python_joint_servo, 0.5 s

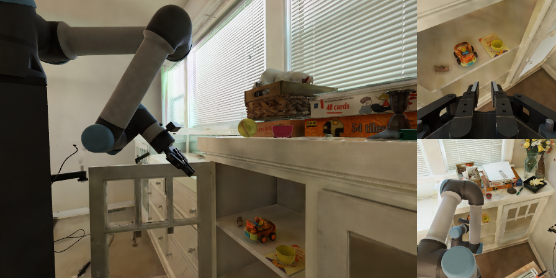R joints -216 -2 123 -252 -97 8, 436 -183 -108, 47 -48 -75, -72 -69 -1, 19. Camera 23 -746 21, 67 74 -3, 74 -67 -2
arm.servo_j([-3.766, -0.040, 2.151, -4.402, -1.686, 0.142])
arm.gripper.move(0.019)

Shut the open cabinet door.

arm.servo_j([-3.242, -0.374, 2.269, -3.817, -2.070, 0.942])
arm.gripper.move(0.005)
